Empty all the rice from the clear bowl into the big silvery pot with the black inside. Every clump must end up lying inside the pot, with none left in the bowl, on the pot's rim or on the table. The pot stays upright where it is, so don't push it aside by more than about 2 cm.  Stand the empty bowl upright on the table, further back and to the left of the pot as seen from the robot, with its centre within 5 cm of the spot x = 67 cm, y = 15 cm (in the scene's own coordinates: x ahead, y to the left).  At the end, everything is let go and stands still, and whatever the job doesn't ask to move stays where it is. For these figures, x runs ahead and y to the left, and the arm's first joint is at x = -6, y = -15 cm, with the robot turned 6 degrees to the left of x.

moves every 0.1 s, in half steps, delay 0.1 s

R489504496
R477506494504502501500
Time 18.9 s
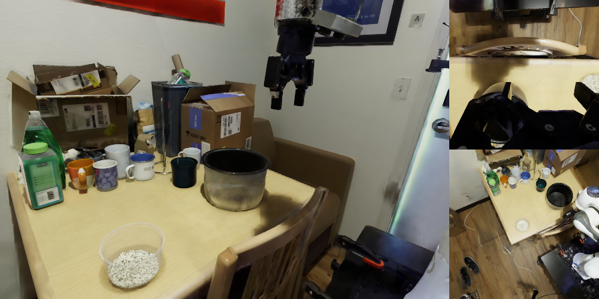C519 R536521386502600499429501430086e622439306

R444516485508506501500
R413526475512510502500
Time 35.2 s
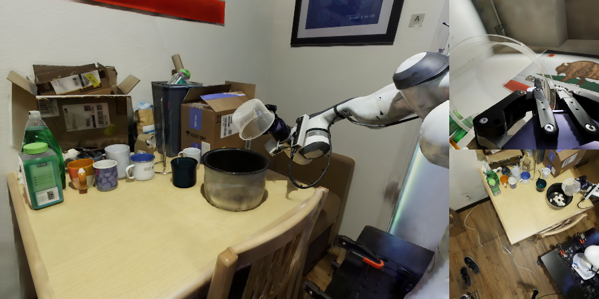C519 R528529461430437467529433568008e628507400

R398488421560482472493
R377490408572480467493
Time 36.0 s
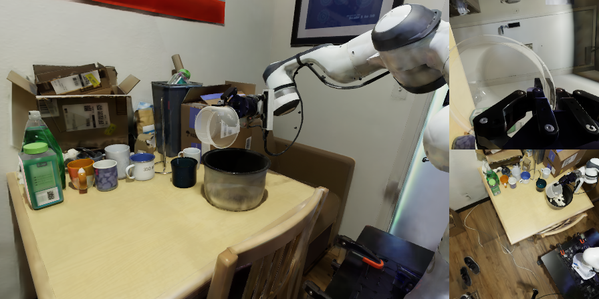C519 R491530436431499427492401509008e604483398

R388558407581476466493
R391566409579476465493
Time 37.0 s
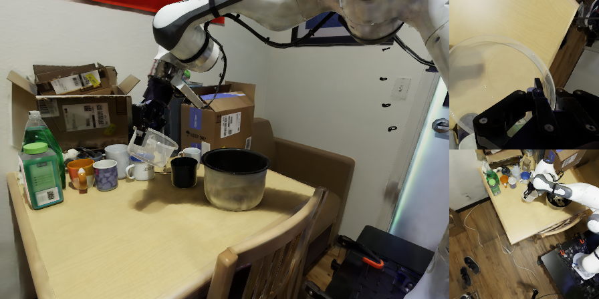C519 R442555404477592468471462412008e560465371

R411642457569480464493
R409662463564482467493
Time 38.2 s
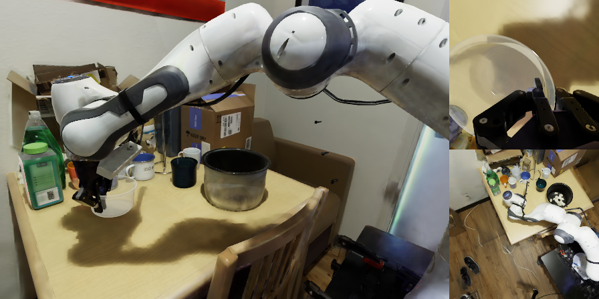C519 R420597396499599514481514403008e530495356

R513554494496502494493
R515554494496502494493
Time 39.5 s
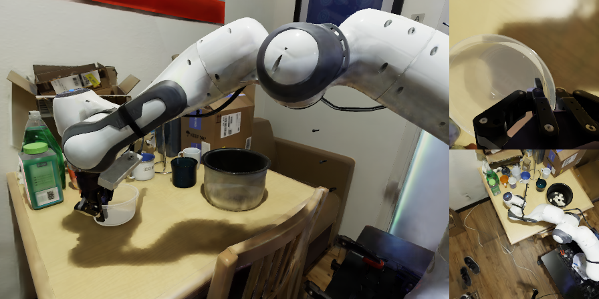C519 R421604396500599513480513403008e529500356

R504502495
R504502495
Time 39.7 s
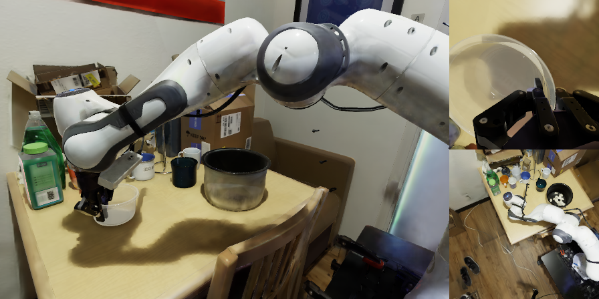C519 R421604396500599513480513403008e530500357

R503502497
R503502497
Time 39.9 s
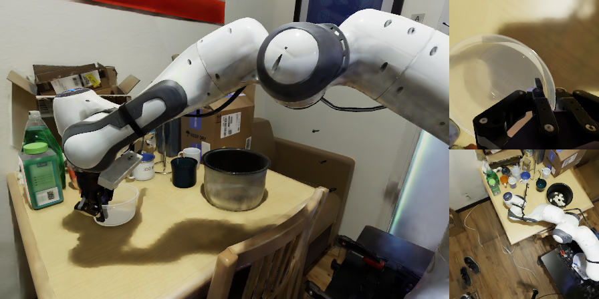C519 R421604395500599513480513403008e530500357

hold
hold
R503500499500500500538
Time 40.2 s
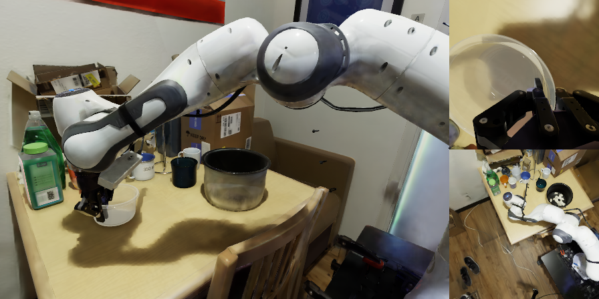C519 R421604395501599513480513403008e530500357

R503500499500500500538
R503500499500500500537
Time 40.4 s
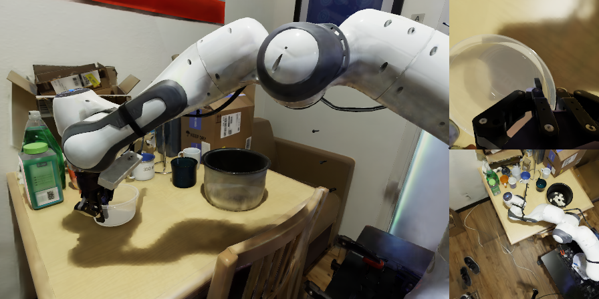C519 R421604395501599513481513403014e530500357

R499496502500500500527
R497492501502500501517
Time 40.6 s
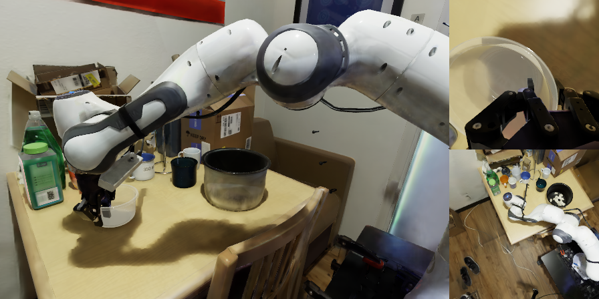C519 R421605395501599512481512403033e529500357

R497490503502500501508
R497490503
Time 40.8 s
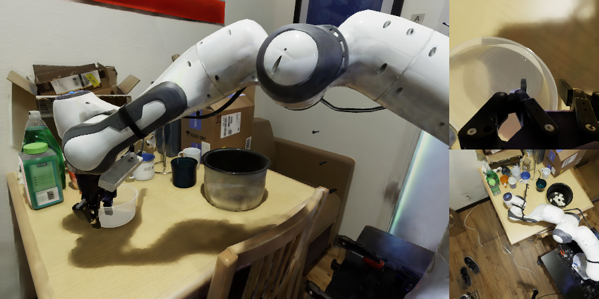C519 R421605395501599512481512403046e529500357

R497492503
R497492501
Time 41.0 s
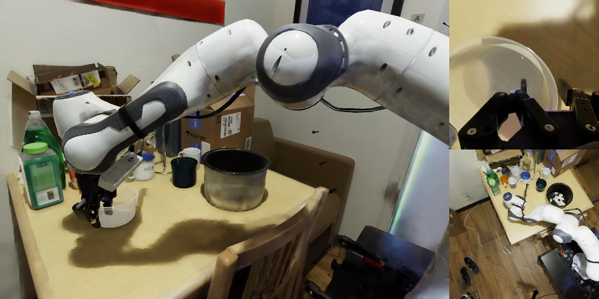C519 R421605395501599513481513403046e529500357

R499494502
R500496500
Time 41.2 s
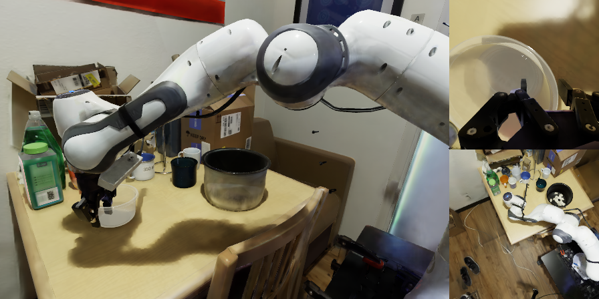C519 R421605395501599513480513403046e529500357

hold
hold
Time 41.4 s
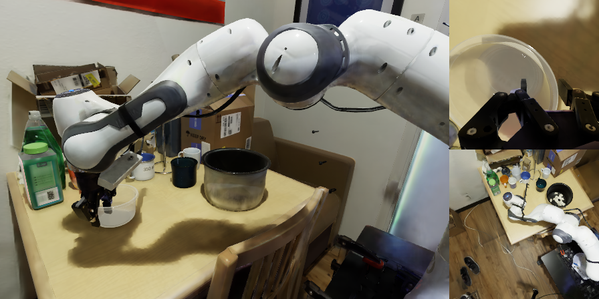C519 R421604395501599513480513403046e529500357

R505490497500500500517
R508482496500500500517
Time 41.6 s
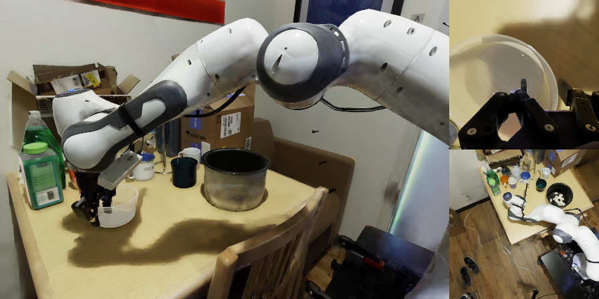C519 R421604395501599513481513403047e529500356

R514454490500500500520
R522432484501500498511
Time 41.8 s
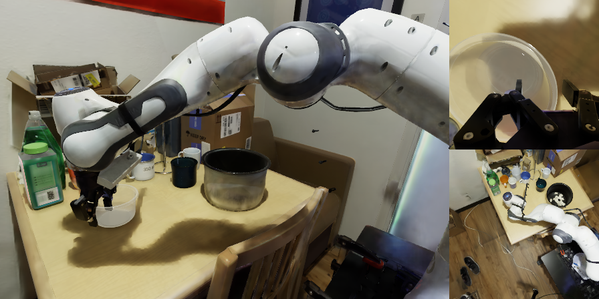C519 R420603395500599513481513403061e530499356

R535408478499500497511
R545392473499500497506
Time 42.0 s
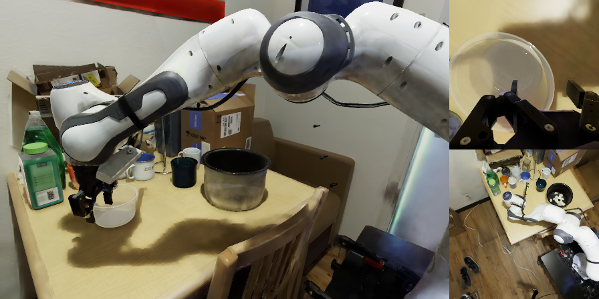C519 R420598395500599514481514403069e530495356

R553394467497500497510
R561402463496502499505
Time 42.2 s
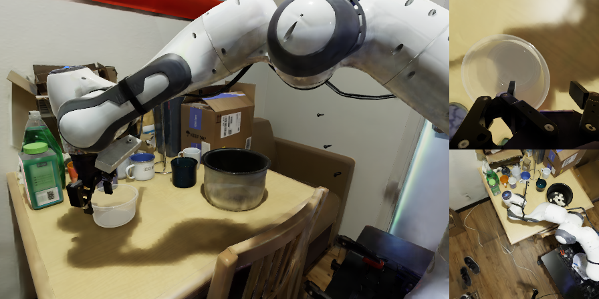C519 R421590394500599515481515403075e532489355

R560430467494502498511
R556454472494502498507
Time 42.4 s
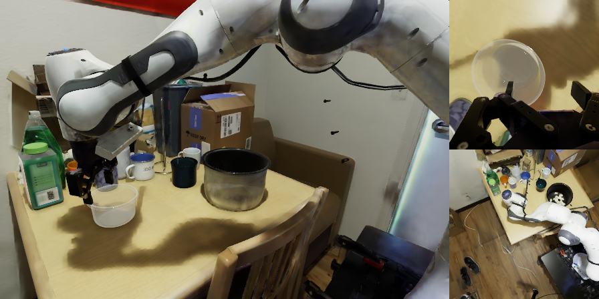C519 R424582392500599516481515403080e535482354

R543480479494502498506
R530496485494502500500
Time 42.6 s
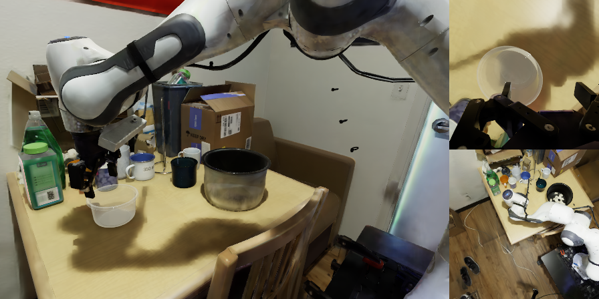C519 R427578391501599516481516403086e537477353

R519504487494502500500
R510506489493500502500
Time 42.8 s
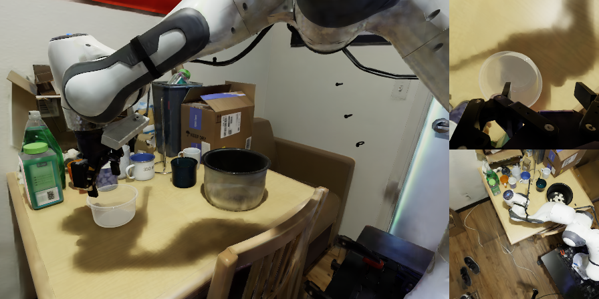C519 R429577390502599516481516403086e539475353

R506504489493500502500
R503502491493500502500
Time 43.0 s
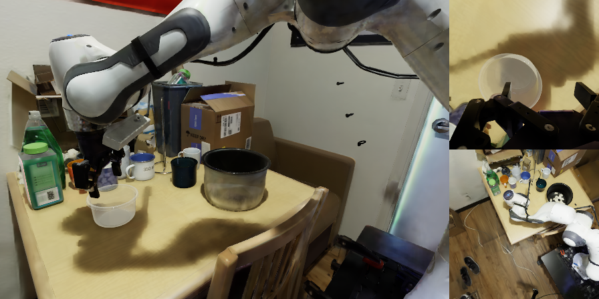C519 R430578390502599515481515403086e539475353

R502500494
hold
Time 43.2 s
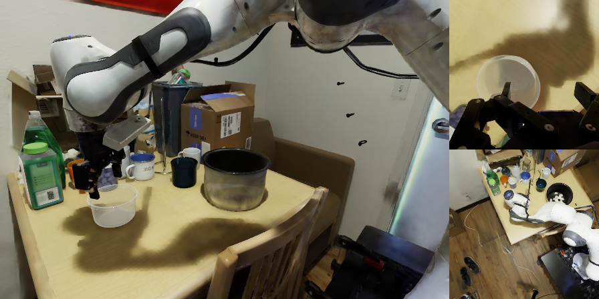C519 R430578389502599514481514403086e539474354

hold
hold
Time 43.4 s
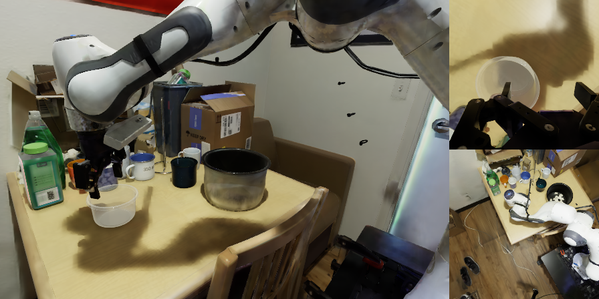C519 R430578389502599513480513403086e539474354

R496502499
hold
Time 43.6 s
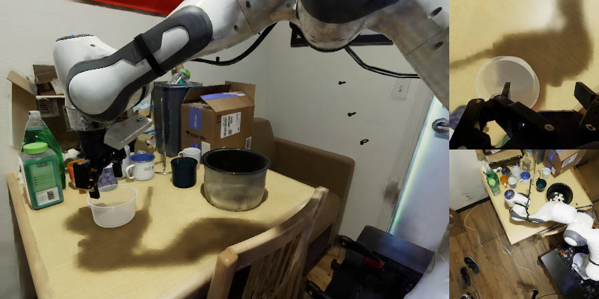C519 R430578389502599513480513403086e540474354

hold
hold
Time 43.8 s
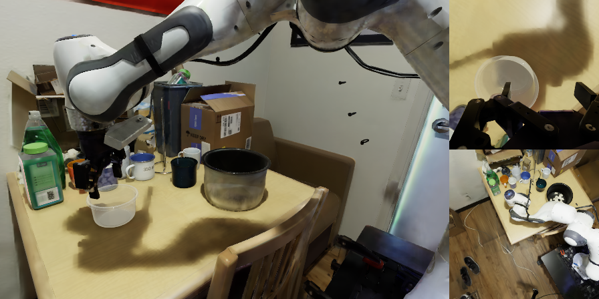C519 R430578389501599513481513403086e540474354

hold
hold
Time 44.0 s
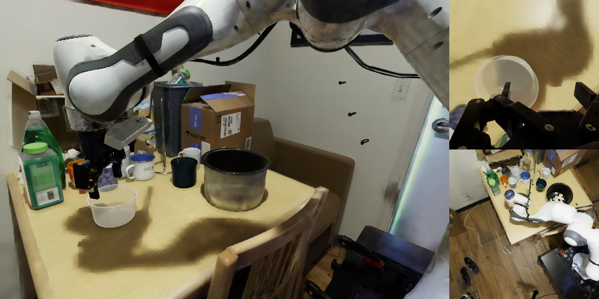C519 R430578389501599513481513403086e540474354

hold
hold
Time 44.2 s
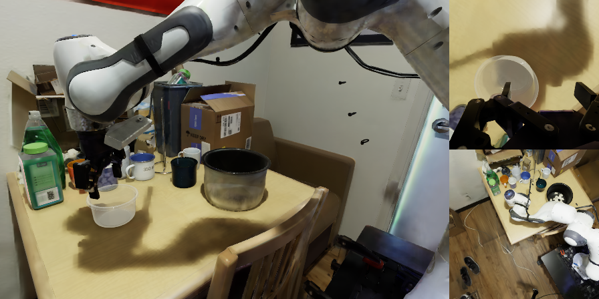C519 R430578389501599513481513403086e540474354

hold
hold
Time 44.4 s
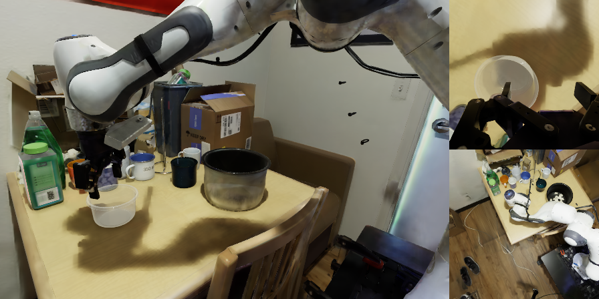C519 R430578389501599513481513403086e540474354

hold
hold
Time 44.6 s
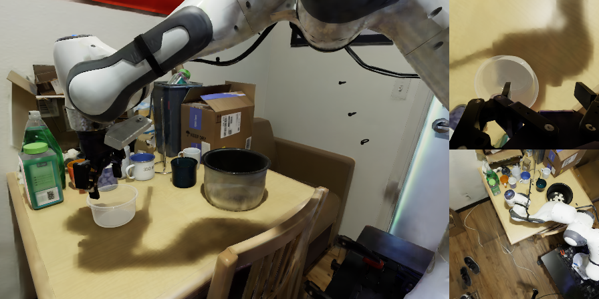C519 R430578389501599513481513403086e540474354

hold
hold
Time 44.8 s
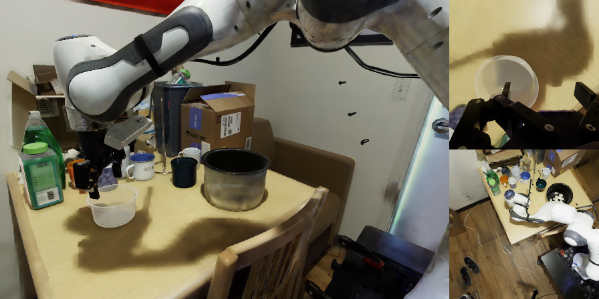C519 R430578389501599513481513403086e540474354

hold
hold
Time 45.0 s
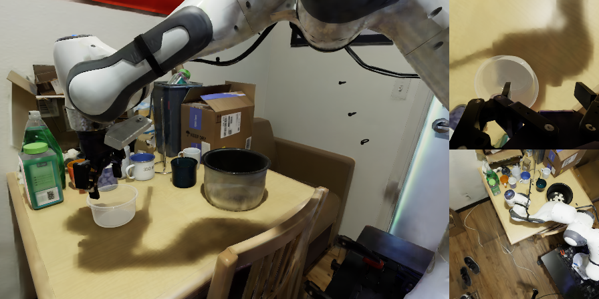C519 R430578389501599513481513403086e540474354

done
